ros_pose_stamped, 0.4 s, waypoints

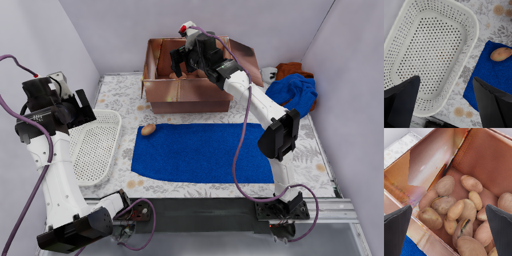R 506 72 313, 74 61 -29, 64 -77 1, 92. L 249 411 303, 68 29 -68, 39 -92 0, 69. Camera -126 23 852, 51 2 -86, 0 -100 -2
right_pose: {position: {x: 0.5062, y: 0.0717, z: 0.3135}, orientation: {x: -0.754, y: -0.274, z: -0.563, w: 0.199}}
right_gripper: {position: 0.0917}
left_pose: {position: {x: 0.2487, y: 0.4106, z: 0.3034}, orientation: {x: -0.898, y: -0.182, z: -0.393, w: 0.079}}
left_gripper: {position: 0.0691}

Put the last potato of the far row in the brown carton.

right_pose: {position: {x: 0.4335, y: 0.1129, z: 0.2997}, orientation: {x: -0.786, y: -0.260, z: -0.536, w: 0.163}}
right_gripper: {position: 0.0921}
left_pose: {position: {x: 0.2485, y: 0.4105, z: 0.3034}, orientation: {x: -0.898, y: -0.181, z: -0.392, w: 0.079}}
left_gripper: {position: 0.0694}
